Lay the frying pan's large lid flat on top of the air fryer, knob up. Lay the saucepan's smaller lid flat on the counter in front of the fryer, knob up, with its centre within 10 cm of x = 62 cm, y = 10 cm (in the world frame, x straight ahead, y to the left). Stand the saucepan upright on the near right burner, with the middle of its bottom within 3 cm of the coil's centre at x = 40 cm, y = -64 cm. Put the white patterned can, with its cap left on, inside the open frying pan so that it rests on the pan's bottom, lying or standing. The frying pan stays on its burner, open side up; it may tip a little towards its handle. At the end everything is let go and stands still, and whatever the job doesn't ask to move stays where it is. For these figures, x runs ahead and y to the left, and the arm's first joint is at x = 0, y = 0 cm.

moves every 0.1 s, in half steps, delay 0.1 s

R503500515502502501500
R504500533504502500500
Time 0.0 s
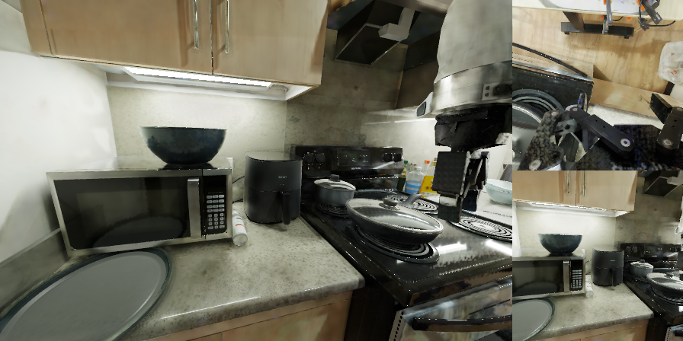C512 R582534310503599490411498455088e634440213

R508498562508504502500
R515496587512506503500
R515496578511506502500
R518498584511506502500
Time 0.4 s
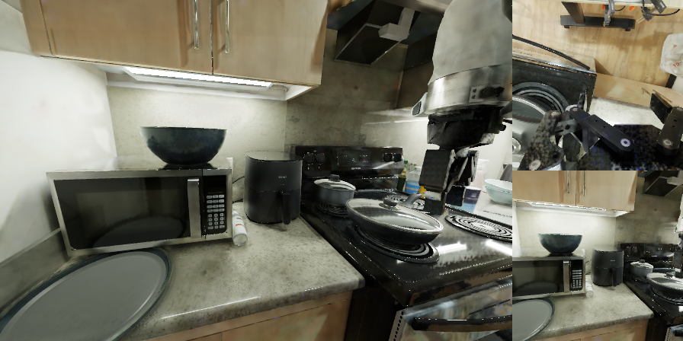C512 R583534317500600494410498457088e632440215

R517498591511504502500
R519496603513504501500
R518496582510502499500
R517498583512502500500
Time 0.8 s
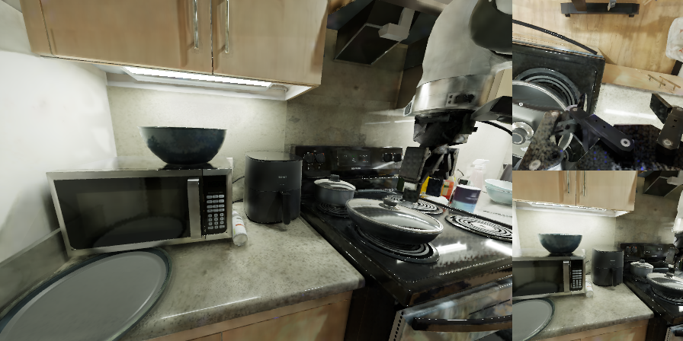C512 R584534328499600500408499461088e630438221

R517498591512504500500
R520496601513504501500
R518496582512502500500
R518498584512502500500
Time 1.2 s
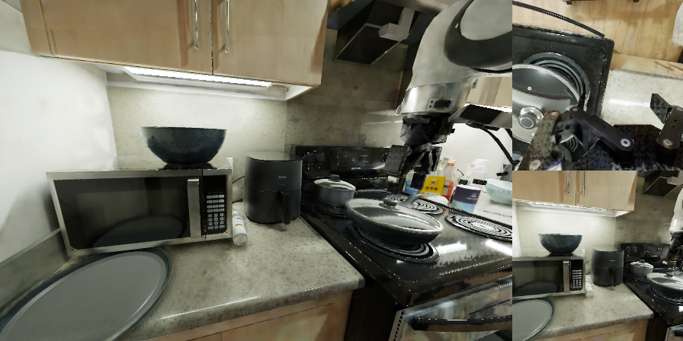C512 R586533340497600506407499464088e627437227

R518498589512504500500
R520496601513504501500
R518496582510502499500
R518498584512504500500
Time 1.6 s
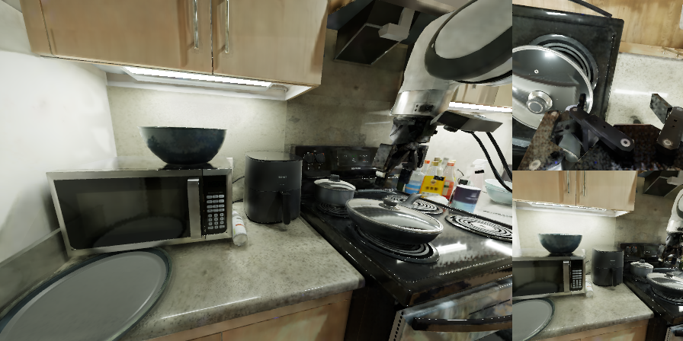C512 R588533351496599512406500467088e625436233

R517498591512504500500
R520496601513504501500
R518496582512502500500
R518498584512504500500
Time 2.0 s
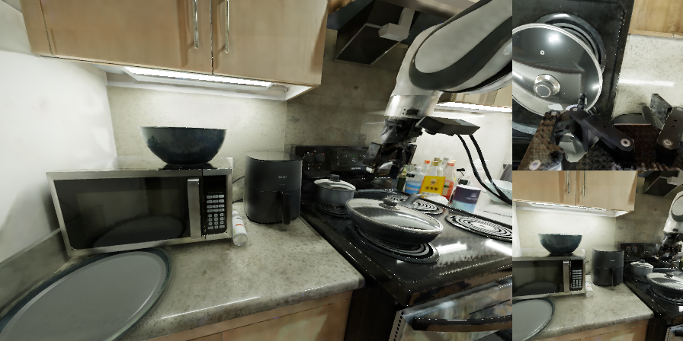C512 R589533363495598517405501470088e623437240

R517496591512504500500
R518496600513504501500
R516496581511504502500
R514498584511504502500
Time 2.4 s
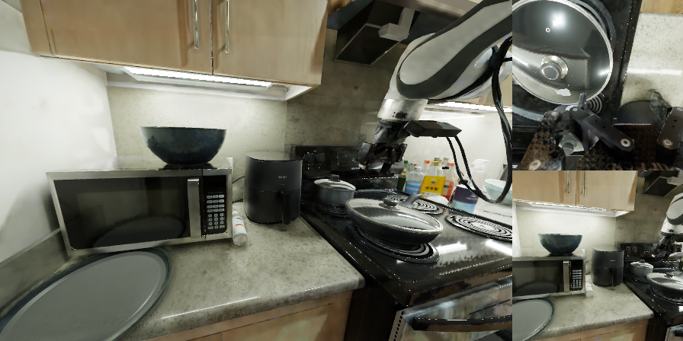C512 R591532375495597523404502473088e621437247

R513498590512504503500
R513496602514504503500
R512498580510504503500
R511498585510504503500
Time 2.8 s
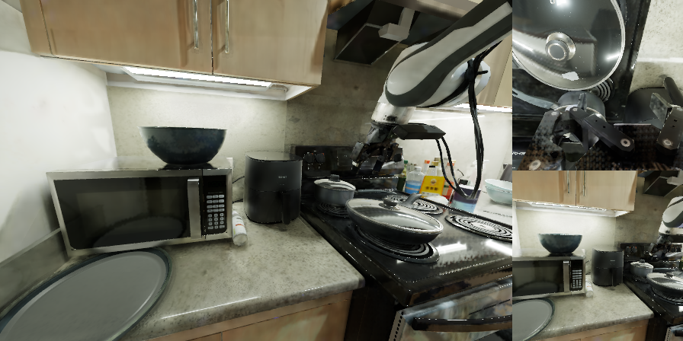C512 R593532386496596529403503476088e619439254

R510496591511504504500
R513494602515506506500
R509496581510504506500
R511498585510504506500
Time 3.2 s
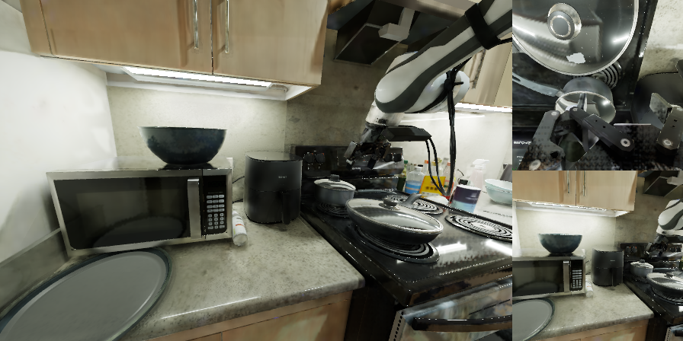C512 R595532398495594535402503479088e617441262

R510498591511504504500
R513496602513504505500
R511498582511502504500
R512498588511504504500
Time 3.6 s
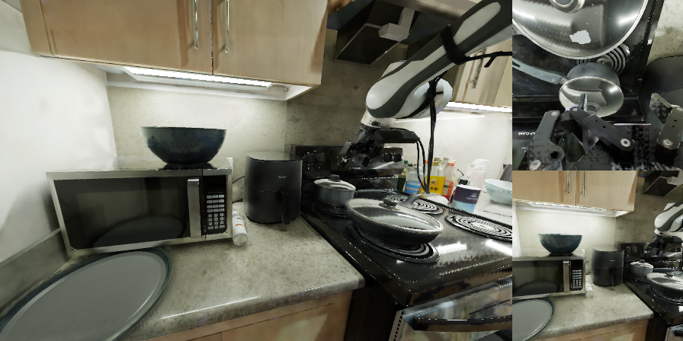C512 R597531409495592540402502483088e615444269

R512496592513504505500
R512494599513504505500
R511496582511504504500
R509498577510502503500
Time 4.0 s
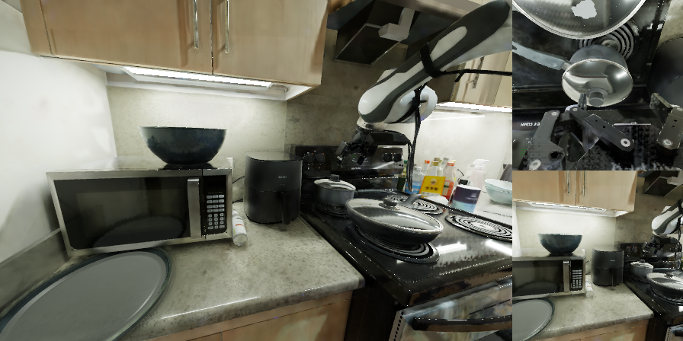C512 R599531420495589545401501486088e614448276

R508496571510502503500
R506494566510502503500
R507494560510502503500
R506496550508502502500
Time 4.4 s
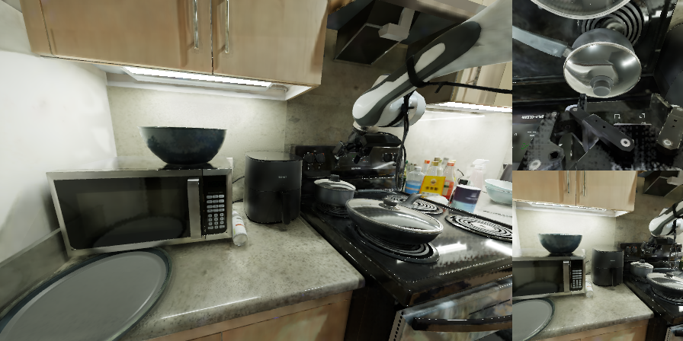C512 R600531429495587549401501488088e613452282

R506496542506500501500
R504496537505500503500
R503496534505500503500
R504496533505500503500
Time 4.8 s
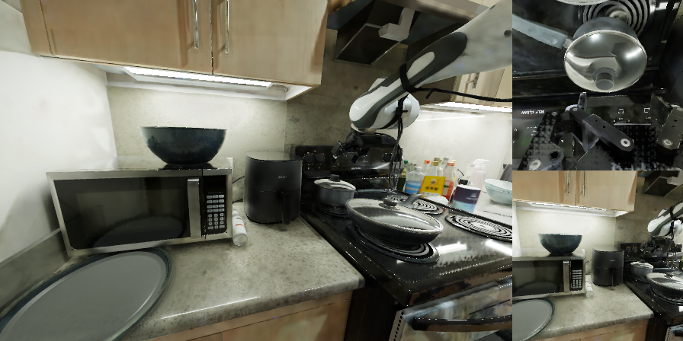C512 R600531434495586551401501489088e612454286

R505496531505500503500
R503496527
R502496520
R501496514
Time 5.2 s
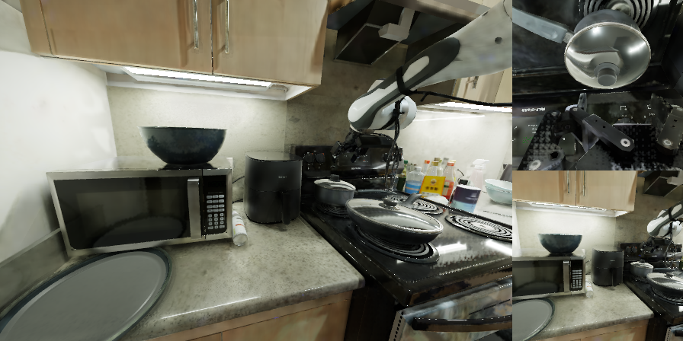C512 R601531437495585552401501490088e612456287

R500496512
R499496509
R500496507
R500498507
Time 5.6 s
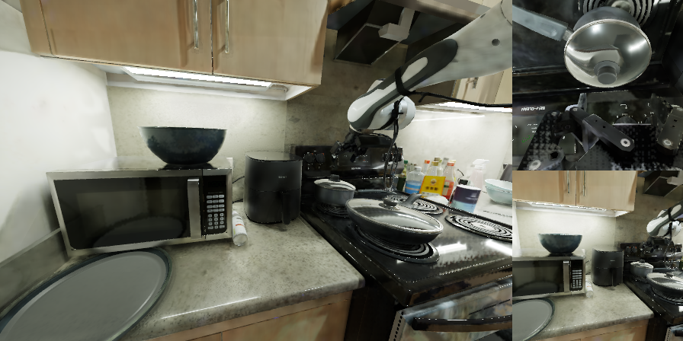C512 R601531437495585552401500490088e612456288

R501500505
hold
hold
hold
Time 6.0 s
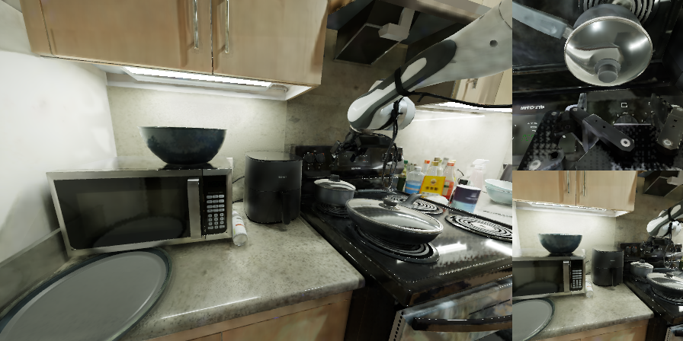C512 R601531438494585553401500489088e612457289

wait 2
R498510508
R500520516
R501542535
R502560552
R501564558501502498500
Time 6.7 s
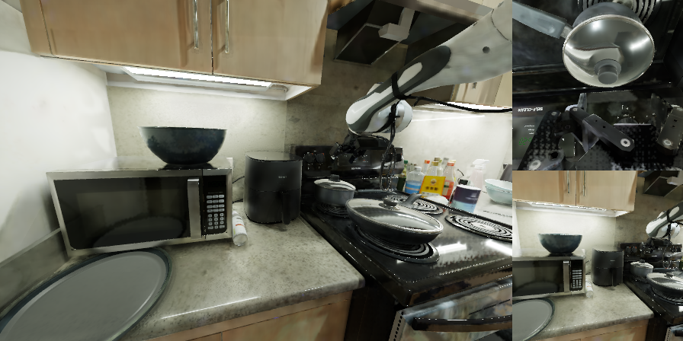C512 R601534440494585552401500489088e612459291

R502570561
R499566557
R499560550
R497538537
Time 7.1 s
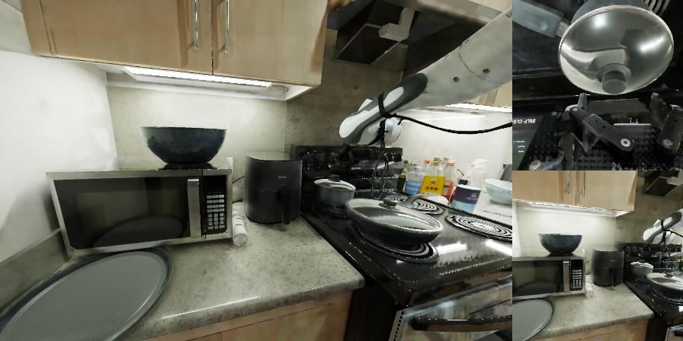C512 R601545447495585552401501489088e611467298

R498530527
R496524519
R497518512
R498512508
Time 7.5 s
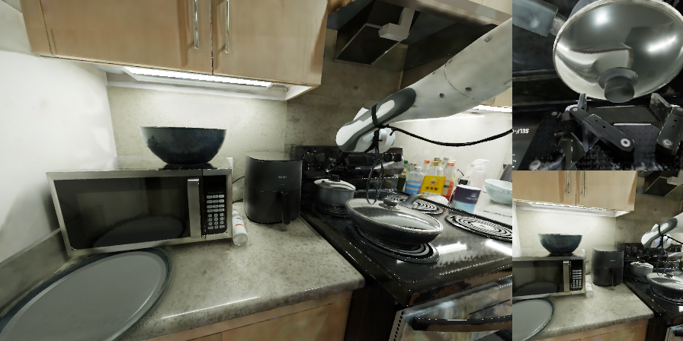C512 R601550451495585553401501489088e611473302

R499506506
R498504503
R498502503
R496504502501502503460
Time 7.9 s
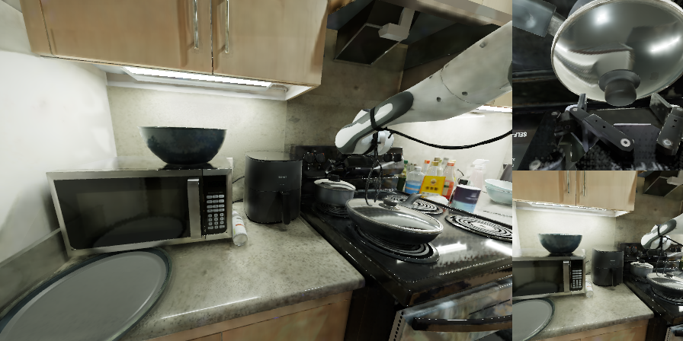C512 R601552452495585553401501489088e611474303

R498504503501502503460
R497504501499500502460
R498502499500500500460
R499500497500500500460
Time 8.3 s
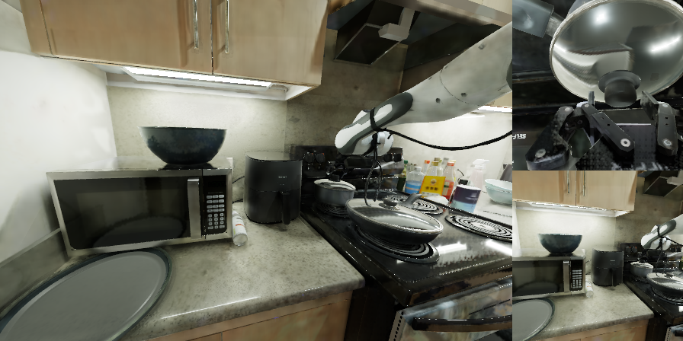C512 R601552452495585553401500490062e611474303

R500500496500500500460
R499500495500500500460
R500500493500500500460
R500498493497500498460
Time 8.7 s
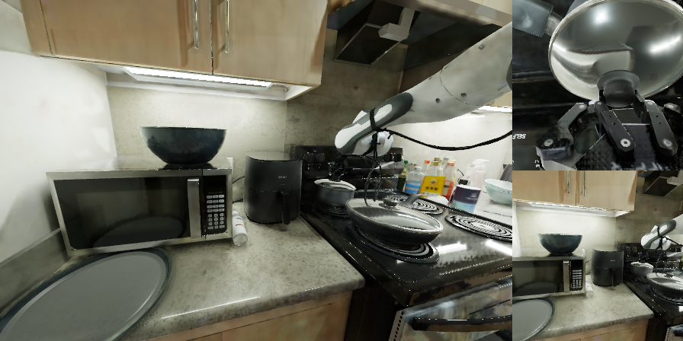C512 R601552452494585553401500490041e611474303

R500494493492500498460
R501488491486500497490
R501482491478500494490
R503478495478500494490
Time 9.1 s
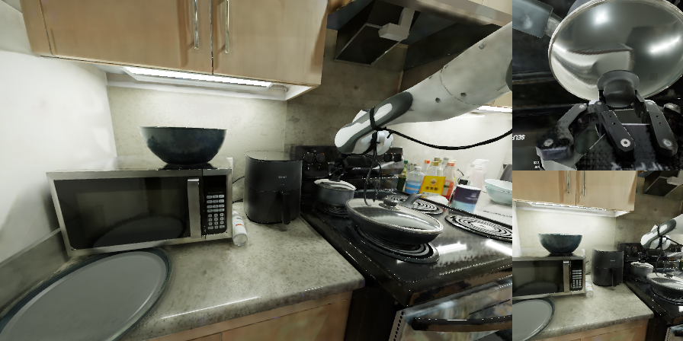C512 R601552452494586550401499489041e611475304

R505478499482502492490
R506482501488502493490
R507486504492504493490
R510486503497504494490
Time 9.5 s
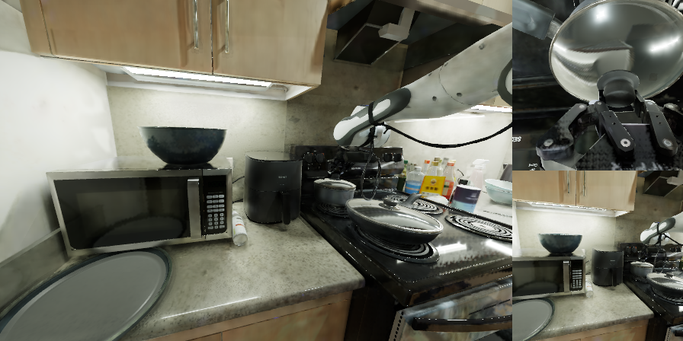C512 R600551451494590543401499488041e611477305

R511488502497504494490
R510488499497504494490
R510488499499504495490
R507490500
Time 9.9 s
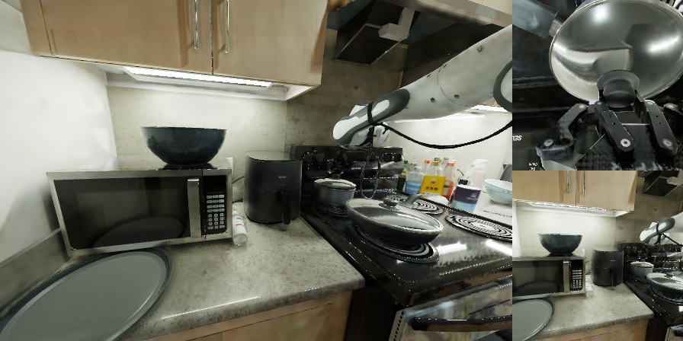C512 R601550451495591542401500489041e611478306

R503492499
R499496497
R497498498
hold
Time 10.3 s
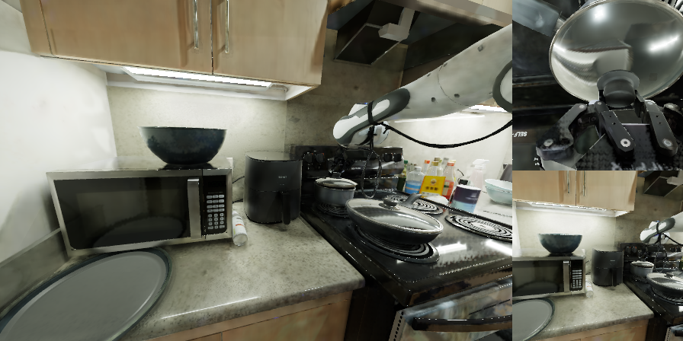C512 R601549451497591542401502490041e611478306

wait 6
R503498486498500499490
R505494475
R510490455496500500490
R513484434494500499490
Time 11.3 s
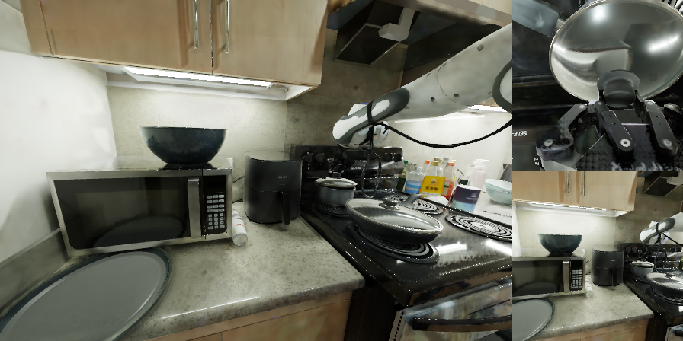C512 R602549451498591542401502490041e611477305

R508470414497500501490
R500458399503500502490
R494458402506498501490
R483464393508496502490
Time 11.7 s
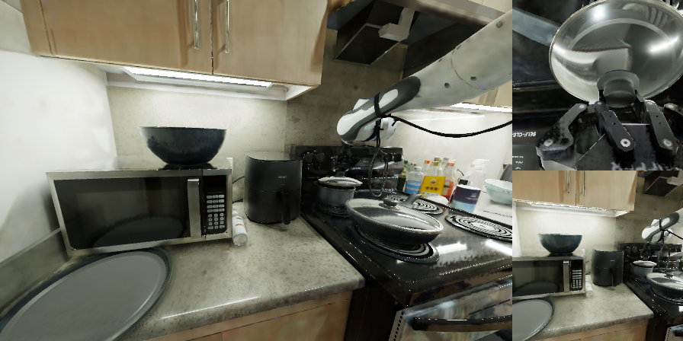C512 R603545444498591541400502490041e611469300

R472470387510496503490
R469476385510496503490
R461484383508494502490
R454488384506492501490
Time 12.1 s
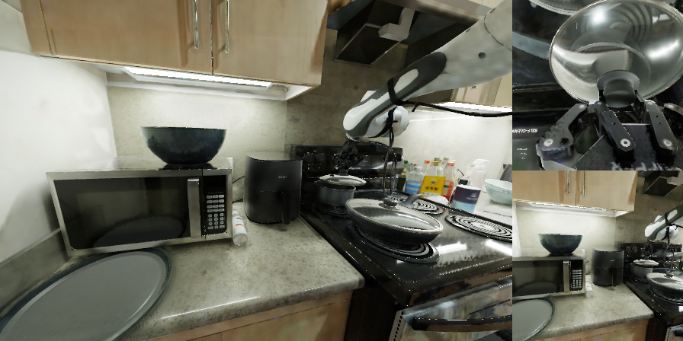C512 R599541432496590544401502489041e611458289

R450492386506490501490
R465494413506492501490
R464494415506492501490
R461492415506492501490
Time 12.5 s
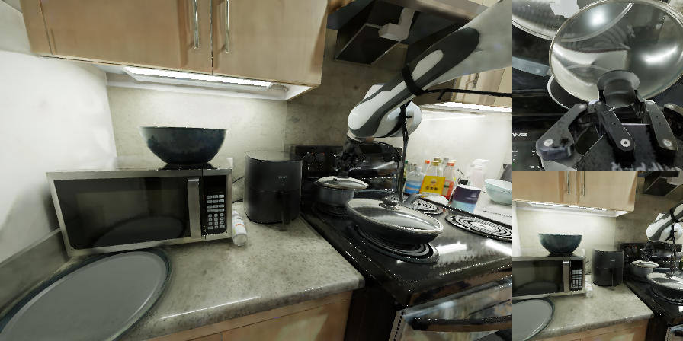C512 R592541420494589545401502484041e611450279

R452492408508490502490
R462490425508492502490
R456492424507492504490
R452494422508490502490
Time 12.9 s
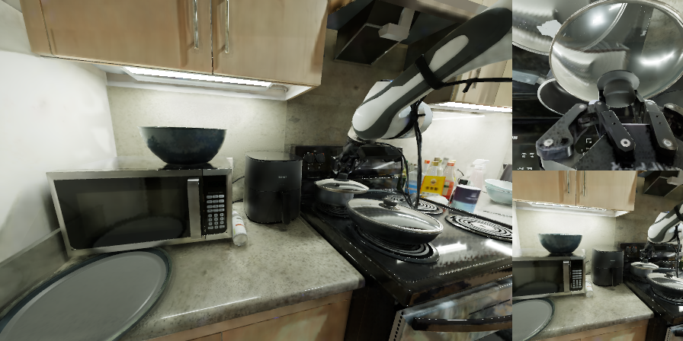C512 R585541410493589546402502481041e611446273

R442496416508488502490
R454494432506490501490
R449496432507488504490
R447496432507488504490
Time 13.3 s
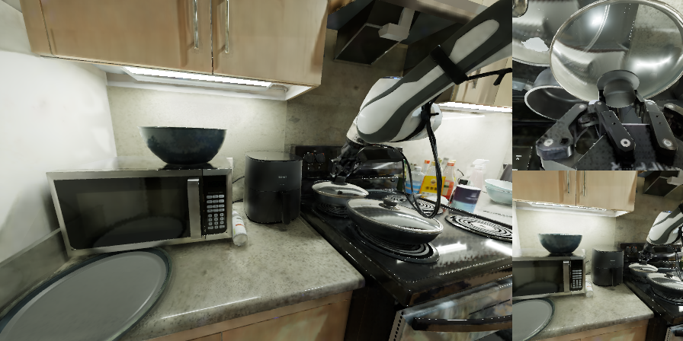C512 R578542401491588546403502476041e611444267

R436500426508486502490
R450498442508488502490
R444500440507486504490
R442502441507486504490
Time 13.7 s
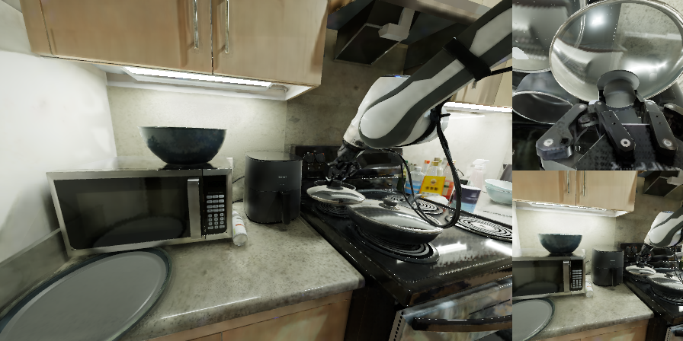C512 R570544393488588546404502471041e612442263

R432504438508484502490
R448500450508486502490
R444502449509486505490
R439504449509484505490
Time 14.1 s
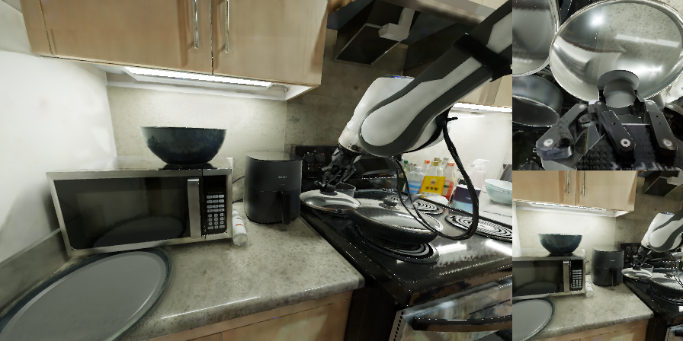C512 R561547386485588546407502464041e611441261

R431510444510482503490
R445504455508486502490
R444512456507486504490
R443518458507484504490
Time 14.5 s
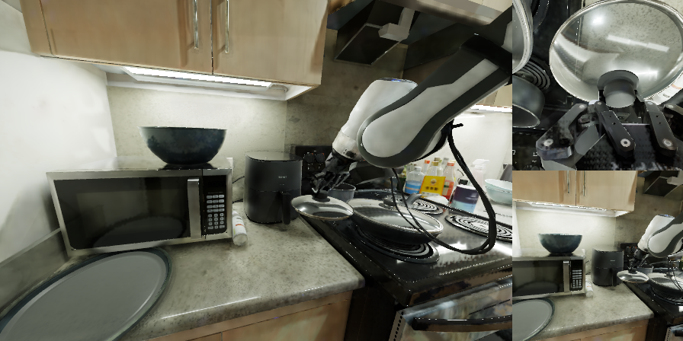C512 R552550379481587546409503458041e610441260

R435528453507482504490
R437548457507484504490
R442566464507484504490
R448576470507488504490
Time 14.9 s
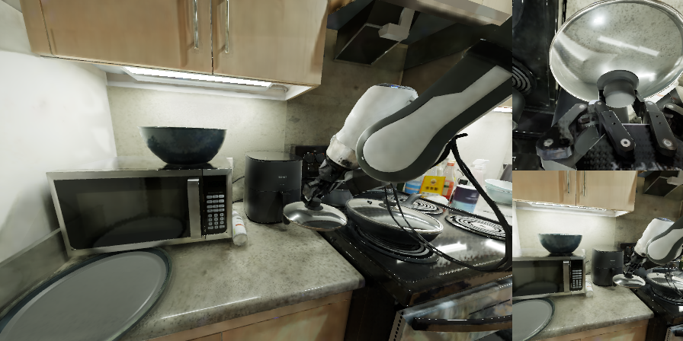C512 R544555373477586545413503451041e607442261

R463586484505492503490
R474590492505494503490
R486590501505496503490
R491564504507498504490
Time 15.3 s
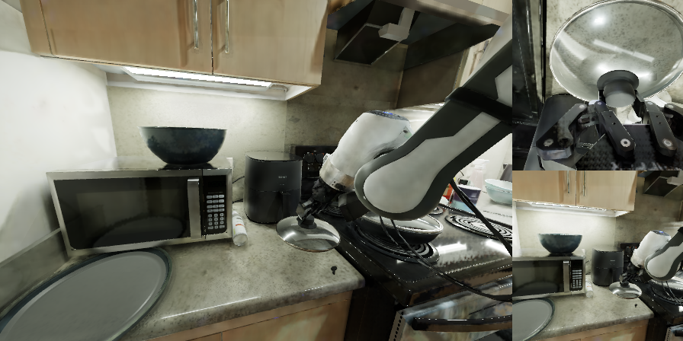C512 R539569369476586544415503448041e602446267

R492554507506498506490
R490544506506498506490
R489540507504498505490
R491536508505500503490
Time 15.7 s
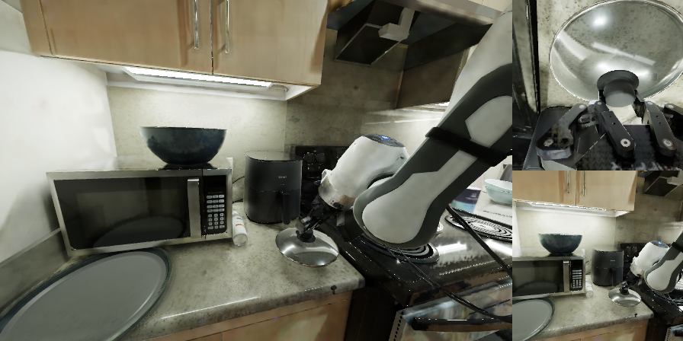C512 R539579368476586544415503447041e597450272

R490528510505500503490
R489516512507500504490
R486512513506500506490
R489510512506500506490
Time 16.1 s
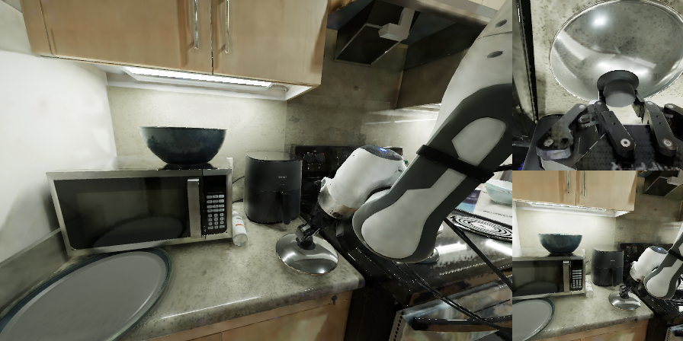C512 R540584368476586544415504447041e594453275

R489510512504500505490
R491512511504500505490
R490508513504500505490
R489504512506500506490
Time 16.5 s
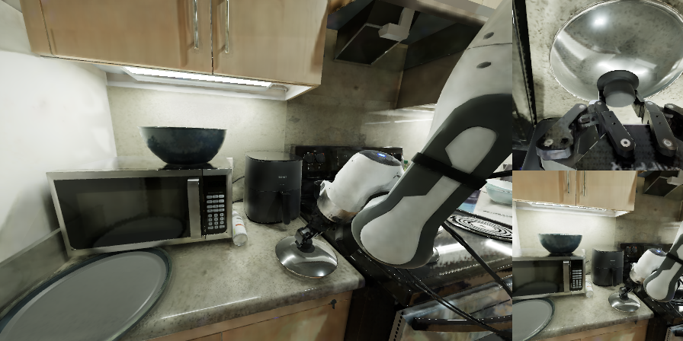C512 R539587368476586544415504447041e592454276

R491500511504500505490
R492502509504500505490
R493502508504500505540
R493504508504500505540
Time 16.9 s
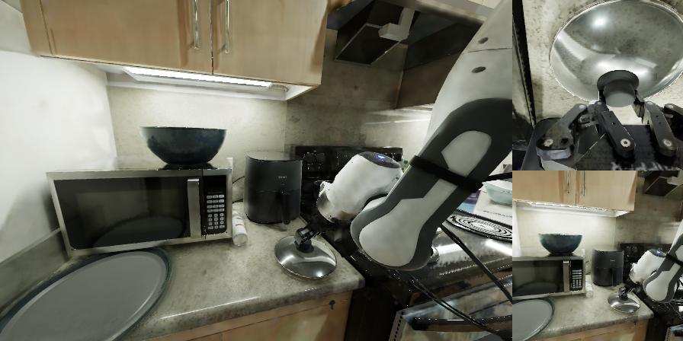C512 R539587369475586545415503447041e592455277

R493502508502500504540
R496504507502500504540
R498506503502500504531
R499508502501500503523
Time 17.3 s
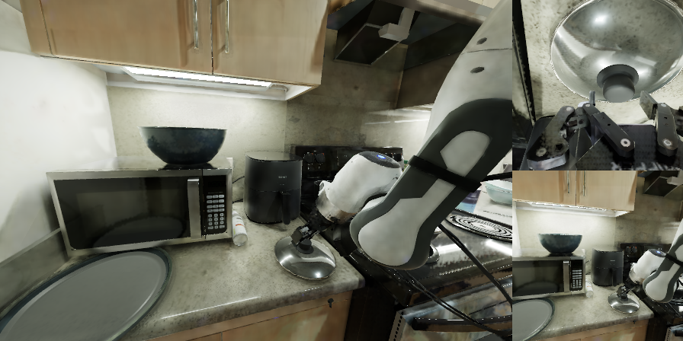C512 R538586369475585546415503447069e592455277

R500510500502500501514
R498508499502500501506
R498504499
hold
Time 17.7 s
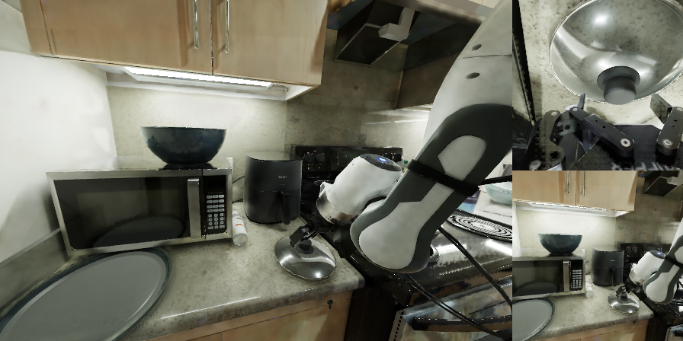C512 R538588370474585546415503447088e591455278

hold
hold
hold
R498486499
